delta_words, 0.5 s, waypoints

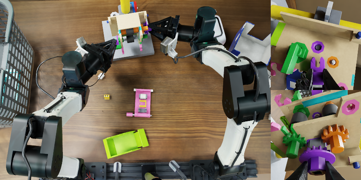R 58 721 451, -96 12 24, -6 -97 24, 23. L -80 713 385, 58 17 79, -5 -97 24, 11. Camera 903, 0 96 29, 100 0 0

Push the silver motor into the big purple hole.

R left 9 down 2 near 1 tipaway 0 close 23 L right 0 close 11
